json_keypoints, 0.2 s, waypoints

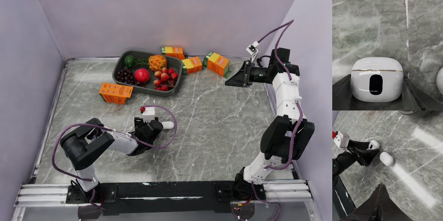R 374 -253 273, 43 83 -35, 53 -55 -64, 0. L 311 87 20, 88 3 -47, 2 -100 -3, 54. Camera -191 15 961, 53 -2 -85, -2 -100 1
{"right": {"points": [322.7, -352.9, 315.7, 369.1, -247.8, 279.7, 379.8, -258.8, 266.9]}, "left": {"points": [204.7, 83.9, 76.2, 311.1, 50.3, 18.5, 309.9, 124.4, 20.7]}}

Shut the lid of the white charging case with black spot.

{"right": {"points": [323.2, -353.0, 315.5, 369.3, -247.8, 279.4, 380.0, -258.8, 266.5]}, "left": {"points": [204.8, 83.5, 76.2, 311.3, 40.8, 18.4, 309.8, 133.0, 21.0]}}
